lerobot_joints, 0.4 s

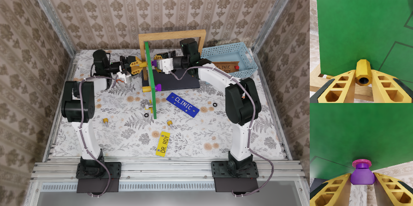R joints 26 115 89 0 -43 -74, 452 36 223, 29 90 -33, 63 8 77, 33. L joints -5 115 68 46 78 74, 441 113 225, 14 -99 0, -30 -4 -95, 24. Camera -181 22 950, 49 3 -87, 0 -100 -3
{"right_j1.pos": 25.8, "right_j2.pos": 115.1, "right_j3.pos": 89.2, "right_j4.pos": -0.5, "right_j5.pos": -43.5, "right_j6.pos": -73.9, "right_grip.pos": 36, "left_j1.pos": -4.7, "left_j2.pos": 114.5, "left_j3.pos": 67.8, "left_j4.pos": 45.8, "left_j5.pos": 78.1, "left_j6.pos": 74.1, "left_grip.pos": 25}

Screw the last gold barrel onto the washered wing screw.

{"right_j1.pos": 25.8, "right_j2.pos": 115.2, "right_j3.pos": 89.3, "right_j4.pos": -0.5, "right_j5.pos": -43.4, "right_j6.pos": -73.8, "right_grip.pos": 0, "left_j1.pos": -5.0, "left_j2.pos": 114.4, "left_j3.pos": 67.6, "left_j4.pos": 46.7, "left_j5.pos": 78.3, "left_j6.pos": 117.3, "left_grip.pos": 0}
